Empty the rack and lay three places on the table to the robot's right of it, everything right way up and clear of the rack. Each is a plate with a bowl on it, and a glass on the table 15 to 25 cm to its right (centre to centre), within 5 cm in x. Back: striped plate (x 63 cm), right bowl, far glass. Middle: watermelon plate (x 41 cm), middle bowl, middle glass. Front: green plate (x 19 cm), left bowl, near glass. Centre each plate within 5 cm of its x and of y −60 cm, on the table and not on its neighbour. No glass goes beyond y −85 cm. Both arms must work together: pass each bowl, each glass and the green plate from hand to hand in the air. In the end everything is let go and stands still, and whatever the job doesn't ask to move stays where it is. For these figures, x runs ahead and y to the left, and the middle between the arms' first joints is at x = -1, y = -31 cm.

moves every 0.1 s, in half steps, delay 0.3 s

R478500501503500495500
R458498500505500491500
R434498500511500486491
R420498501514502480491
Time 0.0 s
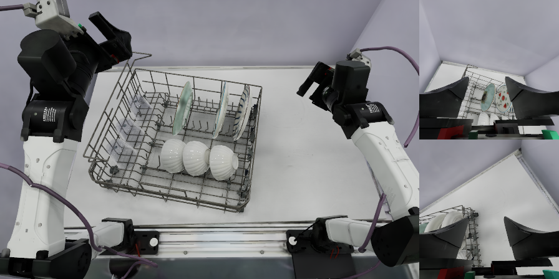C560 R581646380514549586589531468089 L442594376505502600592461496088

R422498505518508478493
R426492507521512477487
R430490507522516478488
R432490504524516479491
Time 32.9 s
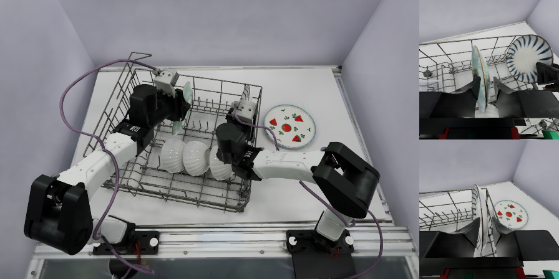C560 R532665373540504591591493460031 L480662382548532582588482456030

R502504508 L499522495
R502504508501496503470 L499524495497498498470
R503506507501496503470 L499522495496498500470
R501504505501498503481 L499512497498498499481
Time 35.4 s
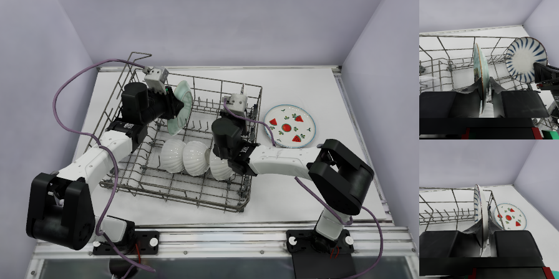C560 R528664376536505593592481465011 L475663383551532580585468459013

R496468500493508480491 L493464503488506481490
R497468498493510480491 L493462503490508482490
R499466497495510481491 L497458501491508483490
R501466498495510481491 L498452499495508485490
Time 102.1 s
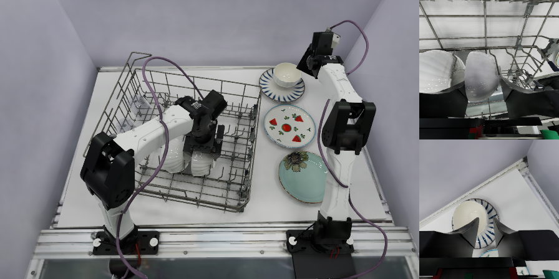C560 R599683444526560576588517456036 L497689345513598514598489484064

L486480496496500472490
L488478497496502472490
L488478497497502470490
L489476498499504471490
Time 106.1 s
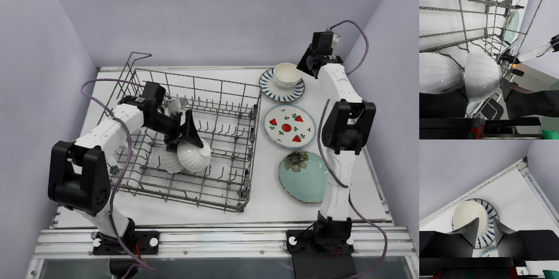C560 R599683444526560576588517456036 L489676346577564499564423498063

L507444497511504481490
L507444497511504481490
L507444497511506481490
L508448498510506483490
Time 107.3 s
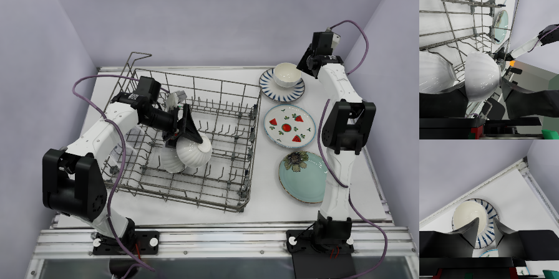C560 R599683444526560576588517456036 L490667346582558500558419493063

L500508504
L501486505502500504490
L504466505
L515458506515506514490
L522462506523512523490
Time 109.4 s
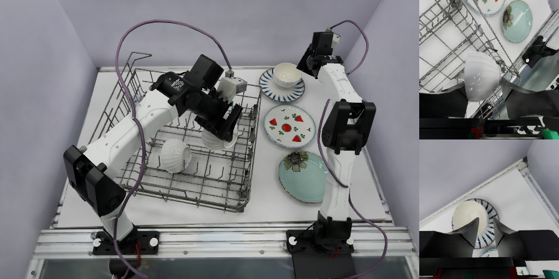C560 R599683444526560576588517456036 L512655349556581519562474426063

R494482494499496502500 L517492538558512539490
R488464488496492502500 L518490541559512538490
R475448468491482507500 L516488540557512537490
R461438449487472511500 L518482544558510532490
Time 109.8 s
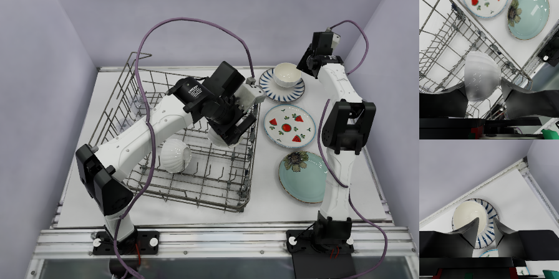C560 R599683444526560576588517456036 L517656349547583528554498416063

R458448442484470511500 L514478546552506526490
R450444431483466513500 L517476545553504525490
R446444423483464513500 L518472544554504523490
R449454425483466513500 L518472544551504519490
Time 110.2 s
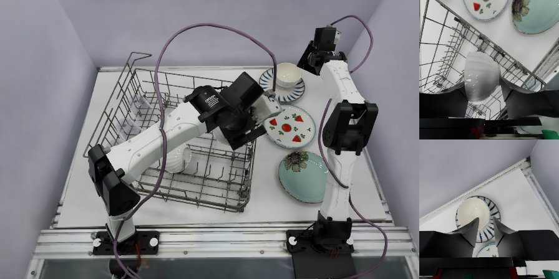C560 R597678442520563575590518461036 L521657349540584538542520411063

R447458417480464514508 L522470541551504519490
R446466412478462513508 L520470540553504520490
R448478411477464514506 L519474539550502521490
R447478405477462514505 L520476537551504524490
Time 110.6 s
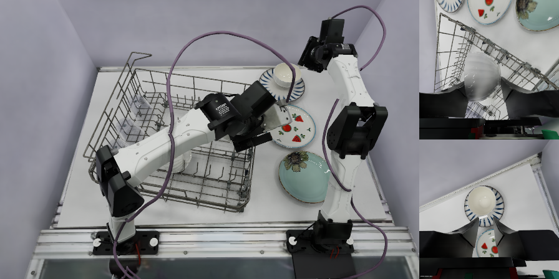C560 R590668434506566575594521473037 L524656350537581546531536412063

R445478402477462514505 L521478536551502524490
R445478404477462514500 L518478536551502524490
R445478402477462514500 L517478534552502522490
R442480398478462517500 L517478531552502522490
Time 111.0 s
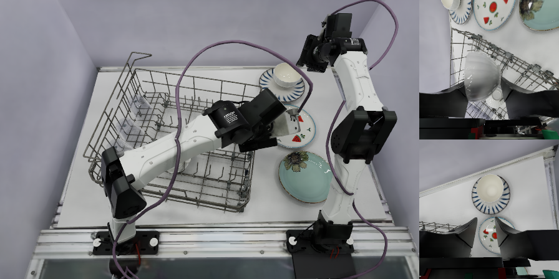C560 R584662425492571570596525486046 L529654351536576554520550416063

R444478399478462517500 L512480531551500524490
R443474396480462518500 L513476529551500524490
R443474393480460518500 L516476528553498525490
R441476395480460518500 L514478527551498524490
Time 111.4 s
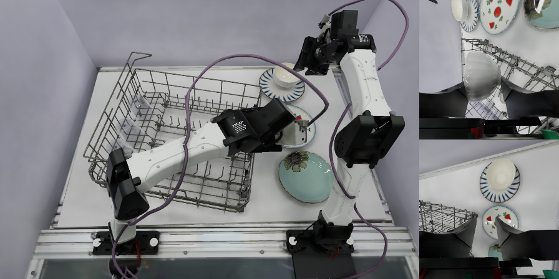C560 R578657414478574563596529498048 L533653352536570562508563423063

R439476391480460518500 L513480524551498524490
R436476389480460518500 L513478522551498524490
R434474388480460518500 L511474521552496522490
R435476391482460519500 L508474519547494519490
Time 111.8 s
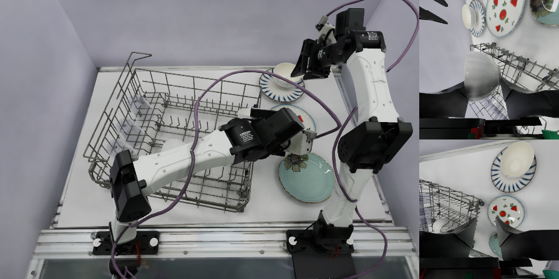C560 R573652403465576555593535511048 L538652353536563569496574433063

R440480397480464518500 L501474517540490515490
R448486408482468519500 L496476519535488512490
R453490418481472517500 L491478518532486510490
R459494429482476515500 L489482514528484507490
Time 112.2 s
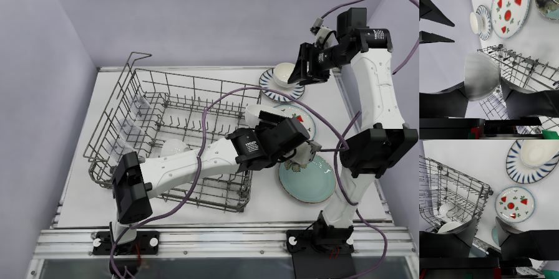C560 R566647391453576545588541523048 L542652353537556574485582445063

R465496442486480512500 L487484511525484505490
R469496447487482511500 L485488510523482504490
R473492451488484512500 L483490509521482503490
R473492451488484512500 L482488510520482502490
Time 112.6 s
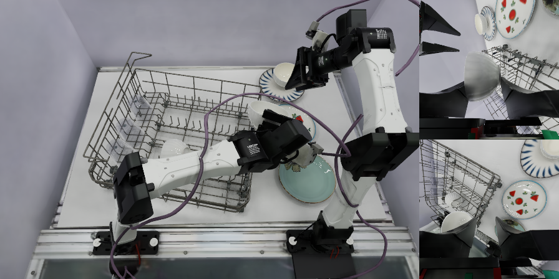C560 R562645383446575537584546530048 L543650354538553576481585451063

R472492453488486512500 L482486510520482502490
R472492453489486510500 L480486509517482503490
R470490452491486511500 L479484511515482502490
R473492456491486511500 L478488513512484503490
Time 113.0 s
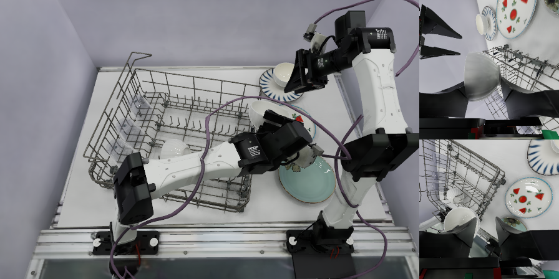C560 R561644380443575533582548532048 L543651354537551578480586453063

R476496462489488510500 L479492511510486503490
R480502467488490509500 L483494509505490503490
R481504473488492509500 L487496506503494502490
R480504474488492509500 L493498503
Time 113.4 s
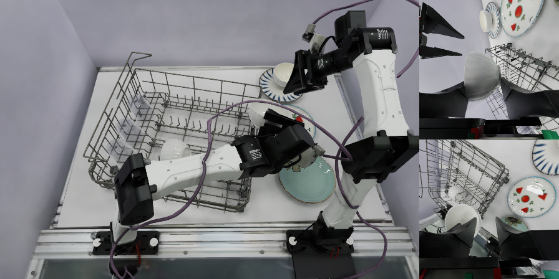C560 R559642378441574532580548535048 L543649355534547581482588457063

R480504474489492510500 L496500502
R483504478490494508500
R489504484492496505500
R494502490
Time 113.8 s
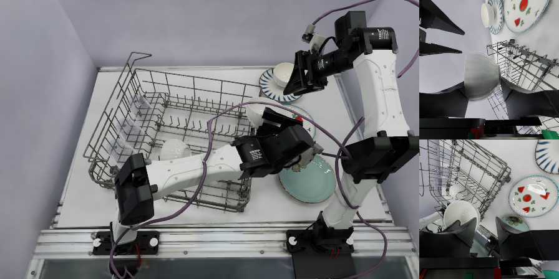C560 R559642376440574530579550536048 L541649356531545584483589458063

R499500495
hold
hold
hold
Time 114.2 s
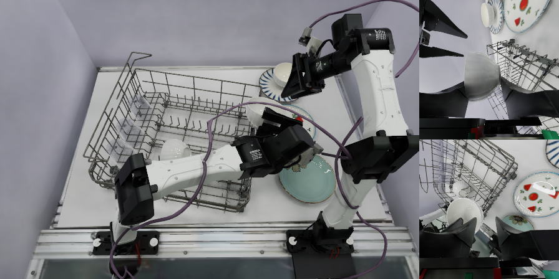C560 R557643374437573526577553535048 L541649356531545584483589458063

R502496501
R503498502
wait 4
R492508498
R484518492504502498500
R472532488508502498500
R462538489512502496500
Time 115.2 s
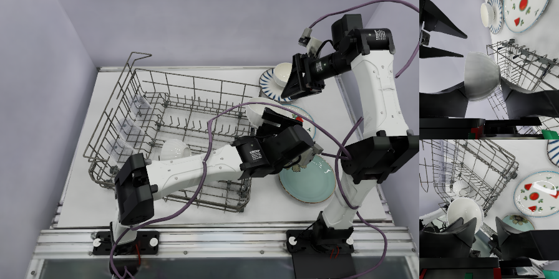C560 R557643374437573525577554535048 L541649355531545584483589458063

R462536498516504496500
R463536508518506497500
R477526519515508498500
R491516527510510499500
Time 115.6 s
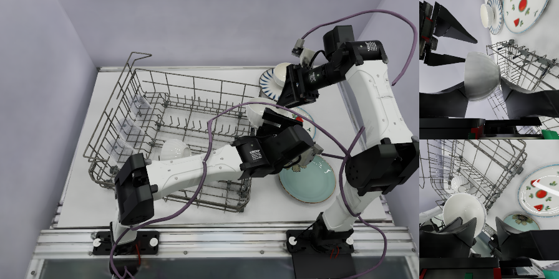C560 R552648368437574523576553537048 L542649355531545583482589458063

R499504532508508498460
R501504526505508499460
R502506520503506499463
R498504515500506500491 L498498499500500500479
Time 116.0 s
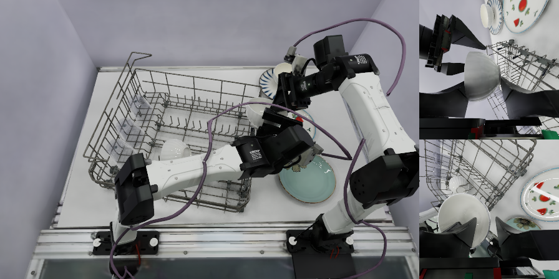C560 R548651366437573527576551540043 L542649355531545583482589458063

R499506513500504500492 L498498499500498500479
R497504512502502501492 L498498499499498497479
R498504511502500501493
R498504511 L498498499499498497528
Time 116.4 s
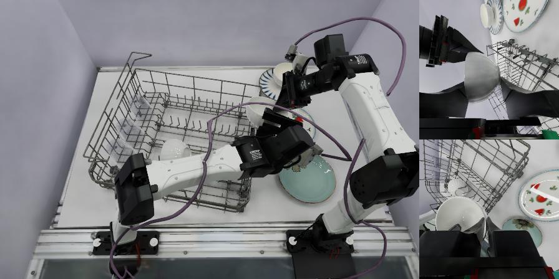C560 R549651368439574529578549539009 L542649356531546583481589459062

R498504511 L498498499499498497528
R498504508 L498498499499498497525
R500504500497500501495
R501502494497500501495
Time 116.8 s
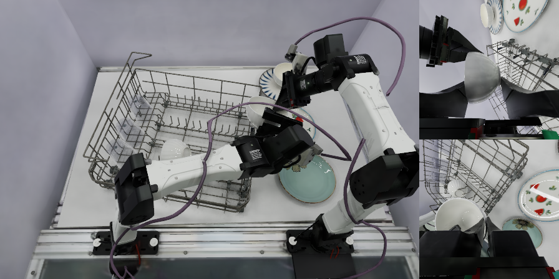C560 R549651369439573530578549539007 L541649356531545583481589458075

R501500491497500501495
R501500491
R510506511501500498495 L491488480
R520514528505500496495 L485478463
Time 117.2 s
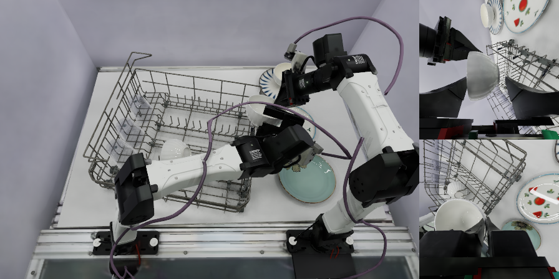C560 R548652370439573531578549539007 L541649356531545583483589458088

R539522549513498489495 L478468443
R555526563521496485495 L473466428
R563522570530494481495 L470474429
R571516568534492483495 L458494449491494504500
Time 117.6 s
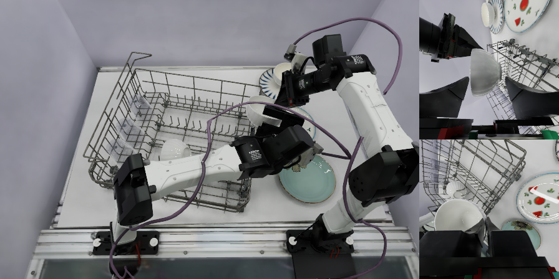C560 R549654371439574531578548539007 L541647354531544584484590458088

R575516566534490483495 L447516471485488502500
R580522562532490486495 L440528483479482499500
R558520547523490488495 L451528489483486501500
R548536540520490491495 L451532496480484498500
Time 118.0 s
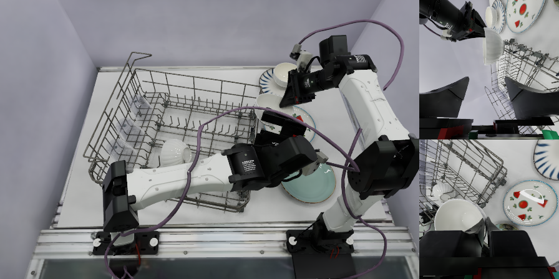C560 R558659379444574536581540544007 L538640345534543584488590458088

R537548539519490492495 L451536504477482496500
R540562542520490493495 L445544509474480494500
R531550537516492496495 L455540508477486496500
R538544546518494497495 L457540505475486495500
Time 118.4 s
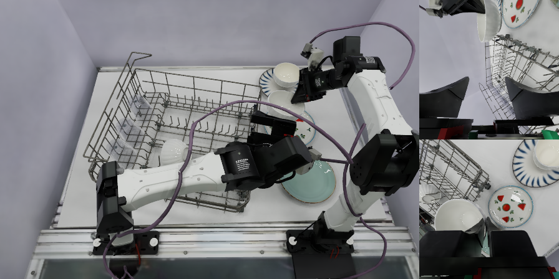C560 R569663386448574543582531548007 L532641343530548583495587451088

R537540550522492499495 L459542499472486493500
R543548553522492502495 L453548500470484491500
R535540542518492501495 L462544501473488495500
R537542543518492501495 L461544500474488494500
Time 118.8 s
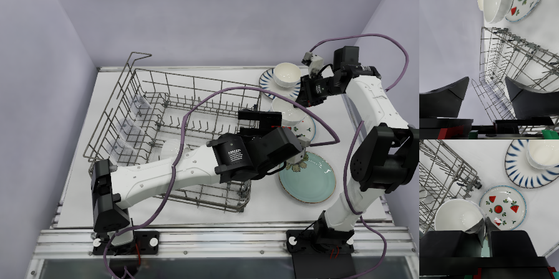C560 R575673390449573545582526551007 L526642345525552582507583445088

R539538544520490502495 L461544495472488493500
R546544548521490503495 L455548497468486490500
R537536539516492505495 L463542496473488495500
R534548529514492504495 L456546495469484493500
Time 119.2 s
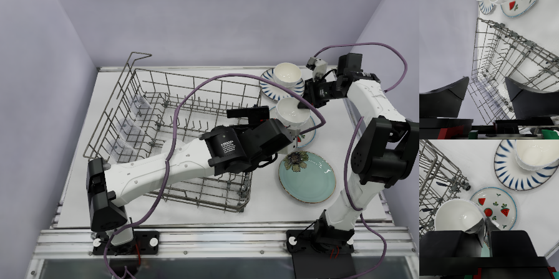C560 R582681395449571548582523553007 L520645347522558579518577438088

R525554524516492505495 L451550492464482490500
R514542520514490504495 L456548492467484492500
R505544515511492504495 L446548493462480489500
R501540514511494502495 L443550489459478487500
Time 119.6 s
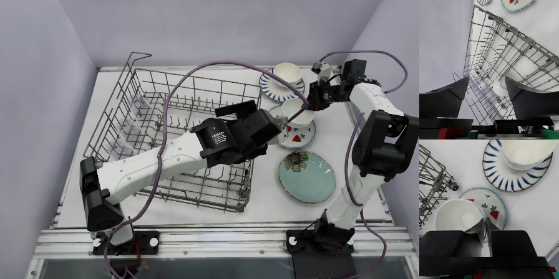C560 R589689400448568551581521555007 L515647349520564575529569434088

R498538511511494502495 L439556489454474484500
R497542510508496502495 L432558489450470482500
R497528510508496502495 L435558484450470482500
R498514508506496501495 L438558479450470479500
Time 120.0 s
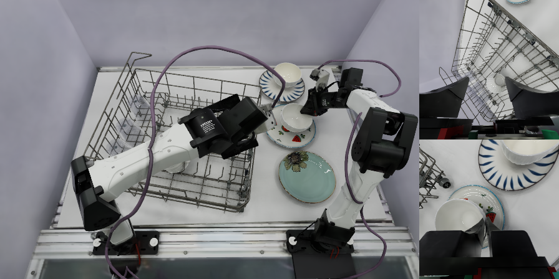C560 R590698401446567552580520557007 L507650350517571568544557430088

R499516502502498501530 L442558477450472479500
R502516501500498500531 L443556475448470478500
R500516500500498500526 L445554474449470476500
R499516497 L447552471447470475500
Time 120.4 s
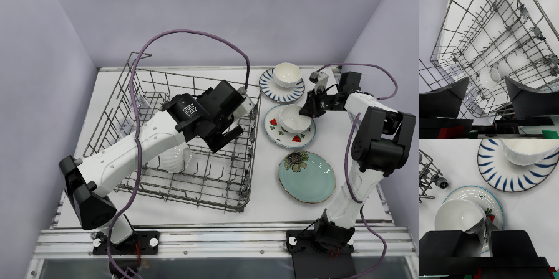C560 R590700402445564553579519559008 L497654353515580558562538432088

R498514496 L450552468447472475500
R500508496 L450548468447472475500
R501484498 L453548465448472474500
R500460500 L453546465448472474500
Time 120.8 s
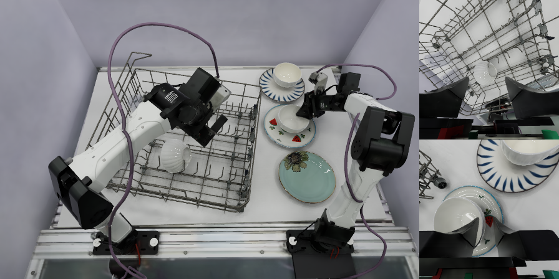C560 R590701402444564553578519559036 L487659354516587546578518440088

R505432496 L459544464448472474500
R510410492 L466538463452476476500
R513398494 L478534463457482479500
R515394490 L483538462458484480500
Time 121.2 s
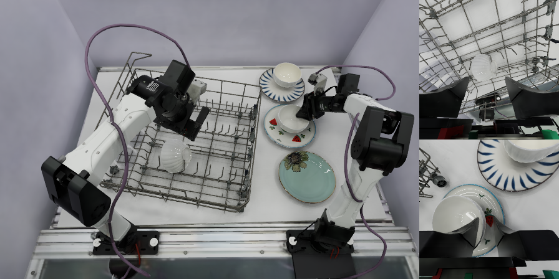C560 R589702402444564552578520559036 L477663354519592534589498455088

R513400489 L485540463460486481500
R510408487 L486542466460488481500
R507420488 L489538468464490483500
R506434490 L498538468467494485500
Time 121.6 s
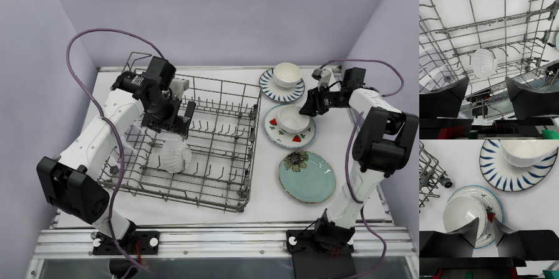C560 R591695401444565551578521559036 L471665354524594526594485469088

R504442493 L502540469469496489500
R502446497505500499500 L504544470471498490500
R503446499507502497500 L505544473473498491500
R503446502508502498500 L503544476476498490500
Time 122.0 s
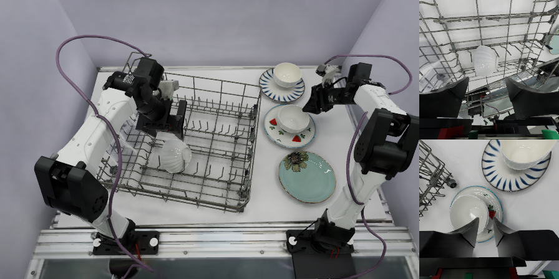C560 R592690400443565551578522559036 L468667353528594521595477478088

R503446502509502496500 L505538480477500491500
R503450502508502498500 L508532484480502490500
R503464502505502499500 L511526486484504492500
R502488501 L513524487484504492500
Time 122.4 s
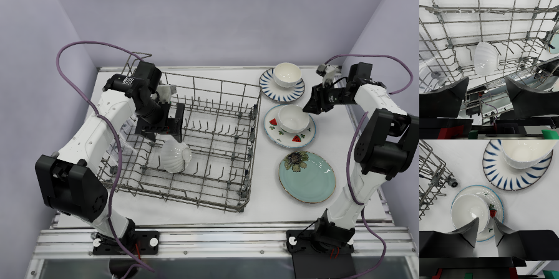C560 R592689399443565550578522559036 L467670351528594517595475482088

R501510498 L511526486484504492500
R500518496 L512526484484504492500
R499516497 L509524485485504494500
R501516498 L506516490489502496500
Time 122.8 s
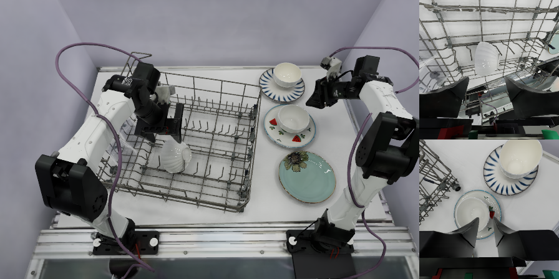C560 R592681400444563554578517560036 L467671351529594516595473483088

R501516498 L503504495
R501516498
R501516498 L499498497
R501514498 L498498496
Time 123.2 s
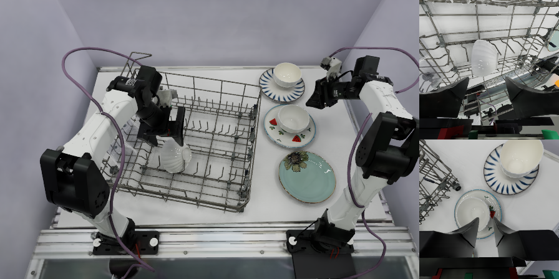C560 R592681400444563554578518560036 L468674350532594510594470484088

R500514500 L498498496
R500514500 L498498496
R500508500 L497498498
R498504499
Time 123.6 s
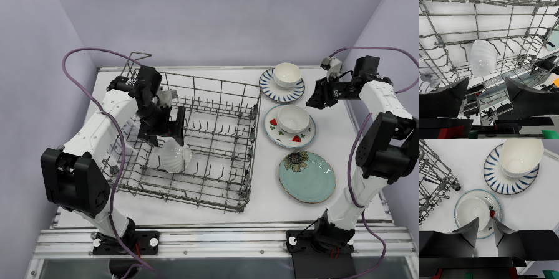C560 R592682400444564554578518560036 L468674350533594510594469484088

hold
hold
hold
hold
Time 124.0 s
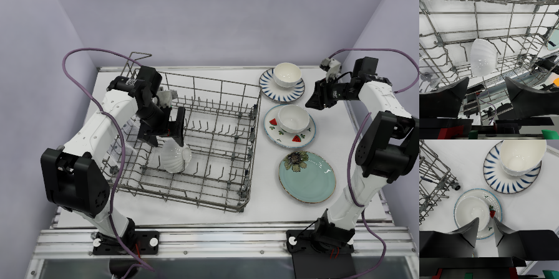C560 R592683400444564553578520559036 L468674349533594509594469484088

hold
R502496501 L499504502
R502496501 L501510503
R501496503 L501516503
R501496503 L502522501
R501496503 L501526503
R502496501 L501522505
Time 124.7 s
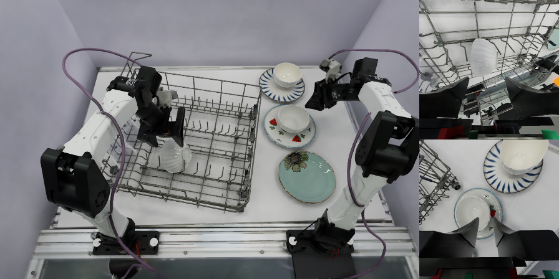C560 R592684400444564552578520559036 L468674349533594509594469484088

L503520507
L504522509
L505524508
L505524508
